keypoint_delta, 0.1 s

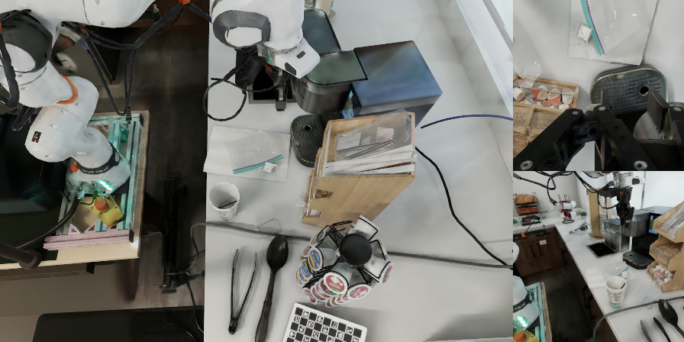R 68 702 562, 7 100 0, 3 0 100, 41. Camera 1002, 0 89 45, 100 0 0

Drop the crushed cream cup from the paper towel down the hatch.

R488539485494501499505498507
